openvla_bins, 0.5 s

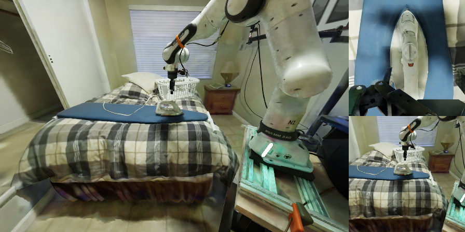R -17 -193 915, -1 89 46, -9 46 -89, 88. Camera 571, 0 -89 -46

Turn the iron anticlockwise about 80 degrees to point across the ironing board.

128 128 128 128 128 128 255
